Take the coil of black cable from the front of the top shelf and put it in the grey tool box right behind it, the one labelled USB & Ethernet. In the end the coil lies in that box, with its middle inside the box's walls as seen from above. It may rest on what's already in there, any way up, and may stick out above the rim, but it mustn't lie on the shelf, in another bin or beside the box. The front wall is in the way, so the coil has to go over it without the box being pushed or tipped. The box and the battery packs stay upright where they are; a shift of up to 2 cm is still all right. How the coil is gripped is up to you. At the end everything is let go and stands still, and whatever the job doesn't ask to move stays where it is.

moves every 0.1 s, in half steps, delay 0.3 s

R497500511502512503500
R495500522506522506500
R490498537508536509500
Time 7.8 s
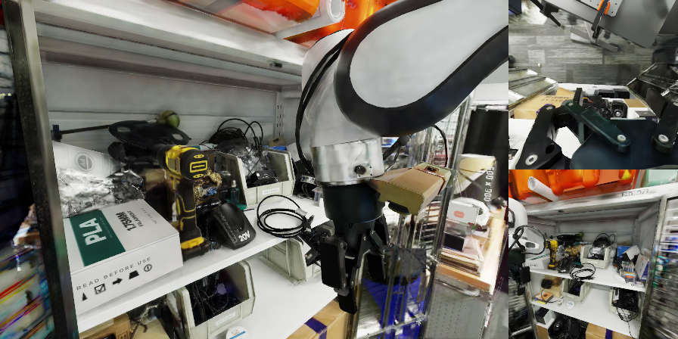C512 R540559327519597487427506432088e613452262

R489498547510546513500
R487498552509554515495
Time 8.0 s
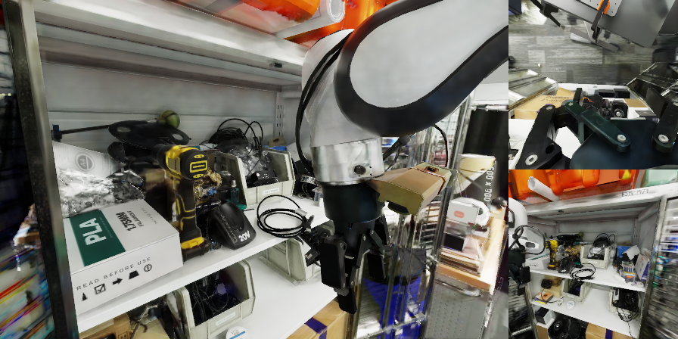C512 R540559328518598488425506434088e613452262

R486498553509556515495
R487500552509556515495
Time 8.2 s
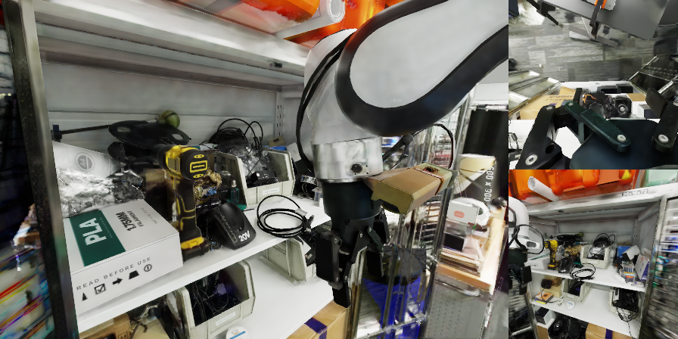C512 R540559330516598489420506440088e613452262

R485500552511556514500
R486500551511558514500
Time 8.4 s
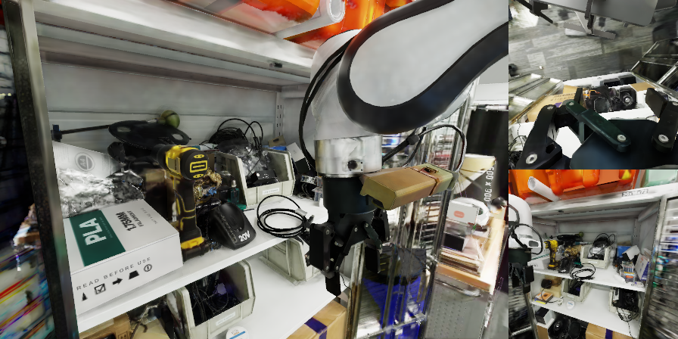C512 R539559334511599490413505451085e613452263

R485500549511558514500
R487500548509558515495
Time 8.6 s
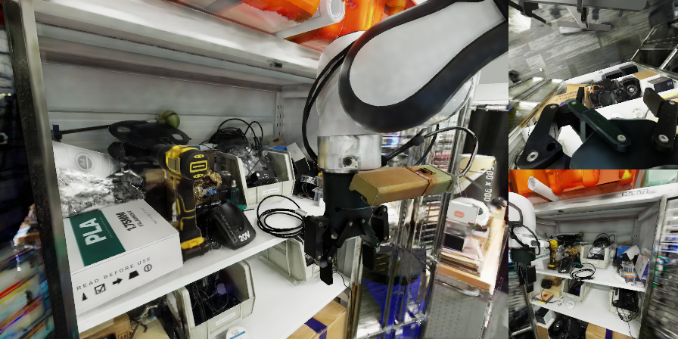C512 R538559339506599492407503463082e613452263

R488500550510556517495
R488500550510556517495
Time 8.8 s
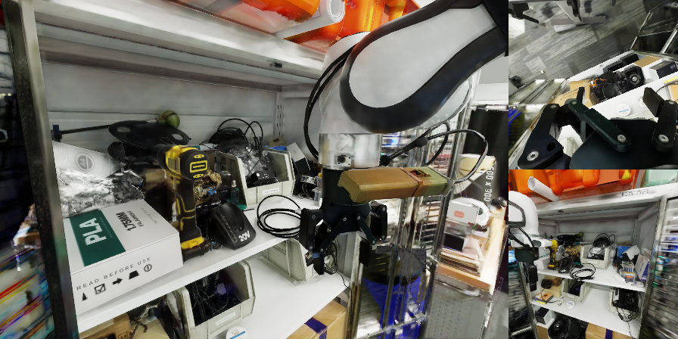C512 R537558343502600495403501477082e613452263

R489502551511556514500
R488502550511556514500
